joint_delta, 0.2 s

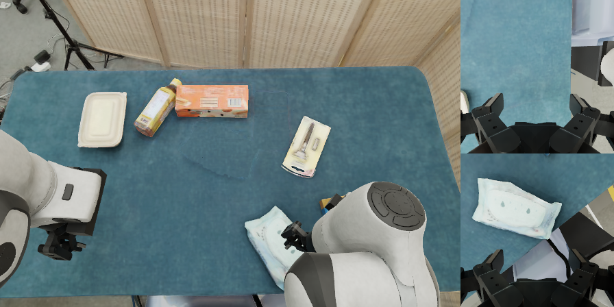R joints 17 -30 -8 -166 5 129 0, 281 -175 182, -16 11 -98, -62 -79 1, 85. L joints 0 -40 0 -154 1 112 45, 321 255 306, -4 0 -100, -100 1 4, 85. Camera 244 -17 867, 37 2 -93, 6 -100 0

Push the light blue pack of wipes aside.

R559566484458519577384500
